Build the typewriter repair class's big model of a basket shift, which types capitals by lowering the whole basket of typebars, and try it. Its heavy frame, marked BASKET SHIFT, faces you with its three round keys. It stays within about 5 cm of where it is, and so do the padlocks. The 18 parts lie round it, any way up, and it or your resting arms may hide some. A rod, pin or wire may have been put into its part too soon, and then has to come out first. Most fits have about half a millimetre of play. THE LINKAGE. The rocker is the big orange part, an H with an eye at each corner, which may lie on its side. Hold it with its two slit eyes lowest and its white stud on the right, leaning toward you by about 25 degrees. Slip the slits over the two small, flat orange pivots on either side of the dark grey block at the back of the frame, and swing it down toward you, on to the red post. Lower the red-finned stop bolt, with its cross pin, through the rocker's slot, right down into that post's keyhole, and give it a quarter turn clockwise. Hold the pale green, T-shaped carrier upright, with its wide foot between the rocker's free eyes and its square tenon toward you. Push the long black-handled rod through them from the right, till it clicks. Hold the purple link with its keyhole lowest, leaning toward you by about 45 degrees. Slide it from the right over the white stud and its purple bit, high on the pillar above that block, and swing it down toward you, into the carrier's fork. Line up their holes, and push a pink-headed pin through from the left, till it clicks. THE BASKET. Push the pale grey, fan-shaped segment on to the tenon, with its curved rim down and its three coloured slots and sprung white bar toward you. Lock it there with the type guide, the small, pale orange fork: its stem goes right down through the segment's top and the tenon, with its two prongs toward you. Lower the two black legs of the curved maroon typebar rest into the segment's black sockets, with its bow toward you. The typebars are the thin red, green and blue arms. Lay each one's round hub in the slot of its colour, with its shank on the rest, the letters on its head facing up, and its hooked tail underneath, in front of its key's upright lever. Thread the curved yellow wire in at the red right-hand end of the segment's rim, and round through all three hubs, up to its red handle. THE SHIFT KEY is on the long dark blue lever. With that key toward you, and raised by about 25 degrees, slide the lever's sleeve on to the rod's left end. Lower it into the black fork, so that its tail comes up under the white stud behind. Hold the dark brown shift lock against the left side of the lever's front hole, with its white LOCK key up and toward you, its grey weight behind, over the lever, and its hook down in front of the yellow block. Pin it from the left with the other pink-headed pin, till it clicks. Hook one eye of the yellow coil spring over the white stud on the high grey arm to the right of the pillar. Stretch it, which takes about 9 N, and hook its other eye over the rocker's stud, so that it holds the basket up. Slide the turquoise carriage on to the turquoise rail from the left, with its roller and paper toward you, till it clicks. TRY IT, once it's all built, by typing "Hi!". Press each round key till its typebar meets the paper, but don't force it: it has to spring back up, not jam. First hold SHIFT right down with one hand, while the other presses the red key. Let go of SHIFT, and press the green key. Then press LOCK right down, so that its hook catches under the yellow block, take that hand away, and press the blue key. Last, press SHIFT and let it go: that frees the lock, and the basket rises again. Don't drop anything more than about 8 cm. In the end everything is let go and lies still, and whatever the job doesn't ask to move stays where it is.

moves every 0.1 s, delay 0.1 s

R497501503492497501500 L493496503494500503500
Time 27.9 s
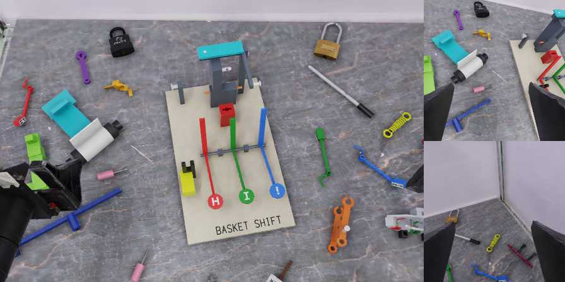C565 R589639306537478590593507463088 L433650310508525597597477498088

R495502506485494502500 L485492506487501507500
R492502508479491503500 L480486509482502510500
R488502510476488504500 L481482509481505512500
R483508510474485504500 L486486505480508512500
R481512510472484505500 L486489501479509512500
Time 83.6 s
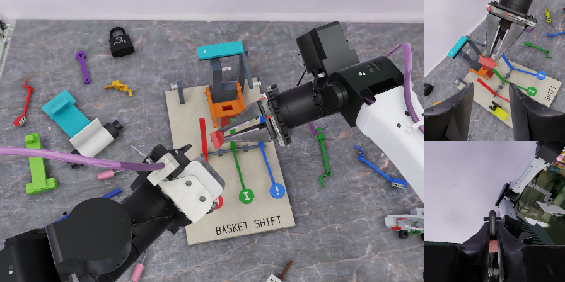C565 R498643315410541484535546419007 L493629301564519575568532434040

R500502499
hold
R500502500
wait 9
L501500503500500500512
L503501505500500501512
L504501507499500501509
L505500505
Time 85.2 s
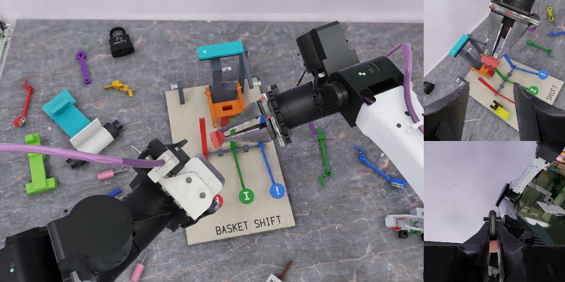C565 R498643315410541484535546419007 L493630303562521576569533435051

L506496505
L506492504501502498500
L506490505501502497500
L508488505501503497500
L509486506502503497500
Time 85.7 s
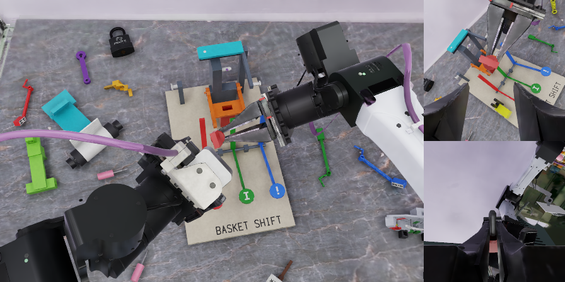C565 R498643315410541484535546419007 L493634306561524576568534435051

L509484506502503496500
L510482505503503496500
L510480506503503495500
L509478504504502495500
L510478505504502494500
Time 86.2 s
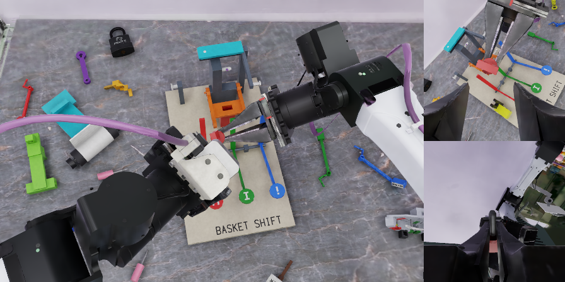C565 R498643315410541484535546419007 L495636308561527575567533433051

L510479506504502494500
L509478505504502494500
L510479506504502494500
L510478506505502494500
L510477505505502494500
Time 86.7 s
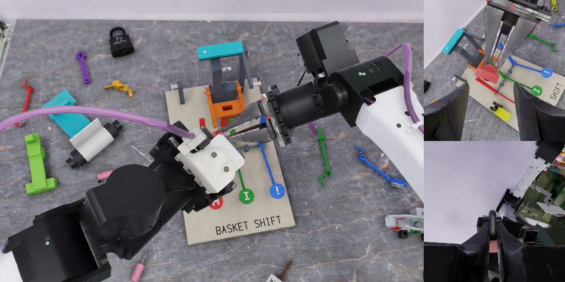C565 R498643315410541484535546419007 L497636310561527574567533433051

L508477504505502495500
L507477502504502495500
L506476501504502494500
L505477501504502494500
L505478501504502495500
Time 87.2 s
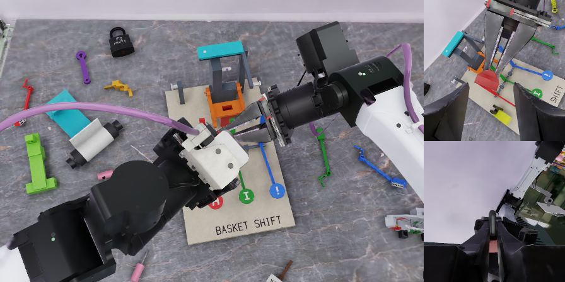C565 R498643315410541484535546418007 L498636310562526574567533433051

L504480501504501495500
L503486500503501497500
L501495500
hold
hold
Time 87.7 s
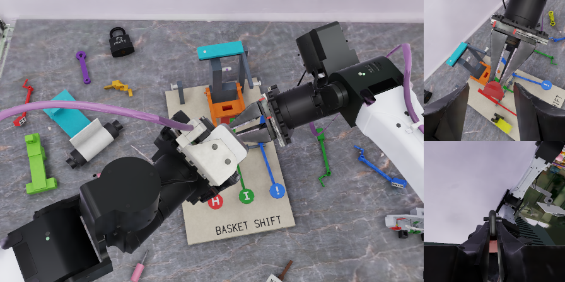C565 R498643315410541484535546418007 L499630311564520574567532434051

hold
hold
L501502499499500500460
L502502498499501500460
L501502498499501500460
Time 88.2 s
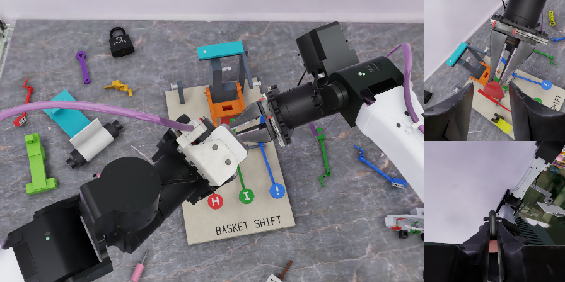C565 R498643315410541484535545418007 L499630311564521574566532433023

L500501499500500500478
L500501499500499500478
L500502499500499500478
hold
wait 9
R501500499500500500516
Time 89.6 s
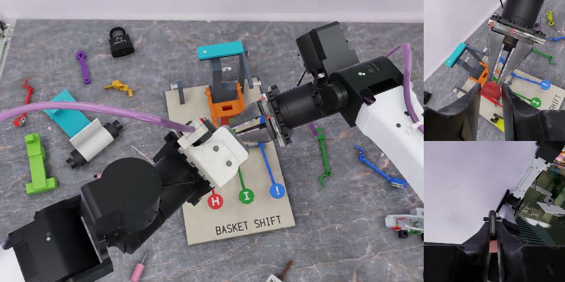C565 R498644315410542484535546418007 L499631311564520574567533433023

R501500499501500500516
R501499499500500500514
hold
L501501498
L501501498
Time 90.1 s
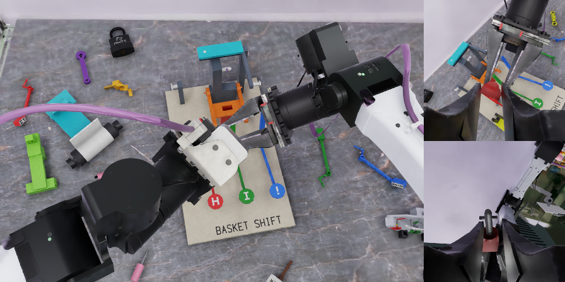C565 R498644315411542484536545418021 L499631311563520575568533434023

L501501498
hold
hold
hold
hold
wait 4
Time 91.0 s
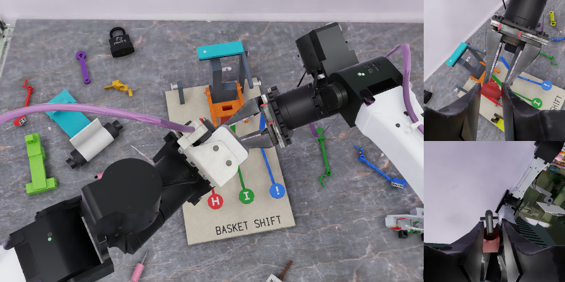C565 R498644315411542484536545418021 L499631311564520575567533434023

hold
hold
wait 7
R503493501 L499498501
R506487501 L498497502
R510481502 L498498502
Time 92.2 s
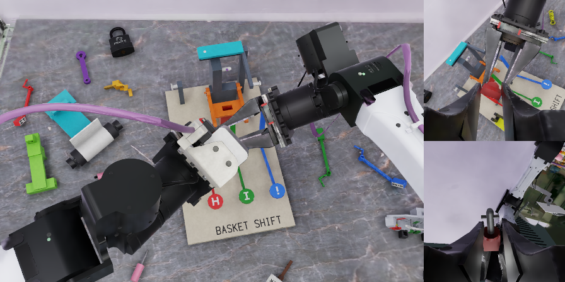C565 R498642315410542485535546418021 L499631311563521574567533434023

R512479501 L499497501
R516472502 L501507513496493499490
R519470502 L502516527491486498490
R528483501500499501512 L503521536489481497490
R536498500502499502512 L503519540489478496490
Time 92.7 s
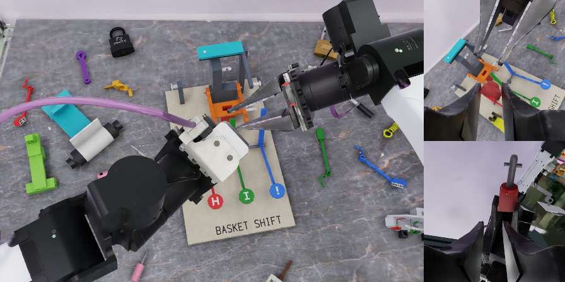C565 R505628317410542490533553422025 L500636315558526577572529436023

R537511499502499502509 L500510533492480495490
R535518503506498502515 L499504530494481493490
R531524507509497503515 L498503530495481493490
R530529511511497504510 L499506532494481494490
R527535517511498504514 L499511533493480495490
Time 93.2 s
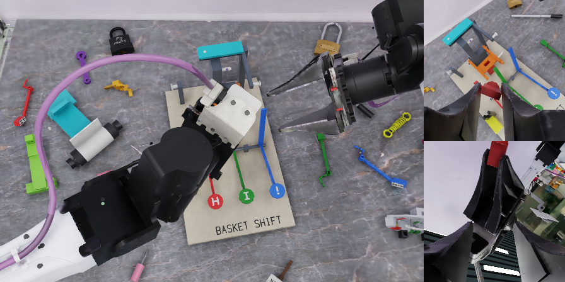C565 R521633321410543498532563429047 L501643325543533584584520450023

R523539521512498504513 L499514533493480495490
R519542524512498504509 L498514532493480495490
R515544528513498504500 L498515532493480495490
R512545530513498504500 L498515532493480495490
R510546532513498504500 L498517531493480496490
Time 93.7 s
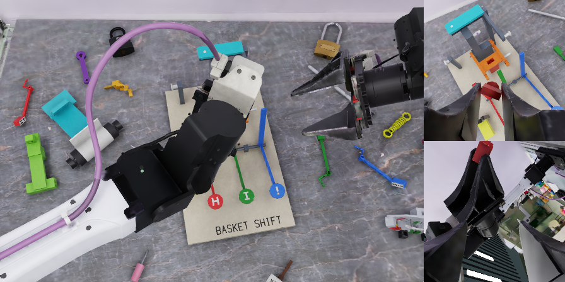C565 R530645328410542504531572438060 L502651336527541587593512466023

R507546532513498504500 L497519531493480496490
R506547533513499504500 L496521531493480497490
R504547532512499503500 L496522530493480497490
R502547532512500503500 L495523530493480497490
R500547533511500503500 L495524530493480497490
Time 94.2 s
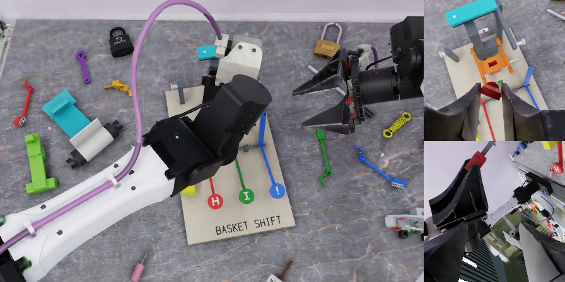C565 R533660339409541510531581450060 L504661347511549586599505484023

R499548532511500503500 L495525529493480498490
R497548533510500503500 L494525528493481498490
R495549532509500503500 L493526526493481499490
R493548531508500502500 L492526524493482499490
R490546529507500502500 L492522522494484500490
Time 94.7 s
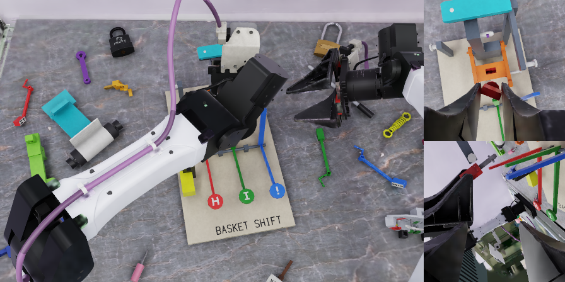C565 R533676350409539517530587461060 L505671357498557582600499503023

R489542526506500502500 L491519517495486501490
R489538522505500502500 L490515513497488502490
R488534518503499501500 L491511510498490502490
R488530514 L491508509499491502490
R489524509500499501500 L491505508499493503490
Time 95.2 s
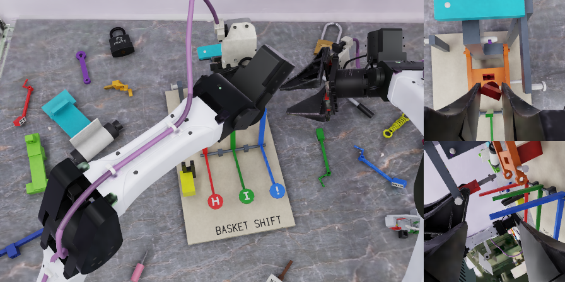C565 R532686358409537520529590467060 L505677361491562578599498513023

R491516507 L490506509500493503490
R492509505 L490508509500493503490
R493509503 L491510510500493503490
R493509502 L491509510500494503490
R493509501 L491508508501495503490
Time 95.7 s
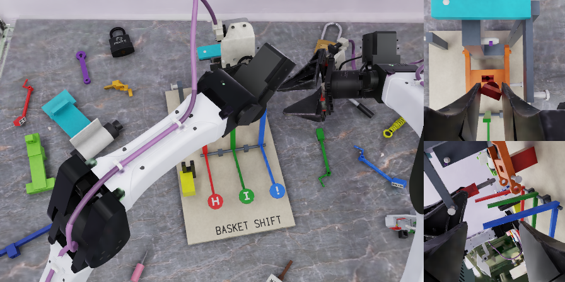C565 R531688360409536521529590469060 L505680362489564576598497517023

R494509501 L491507507501496504490
R496508500 L492506506501496503490
R499505500 L492508506501496503490
L492508506501496504490
L492508506501497504490
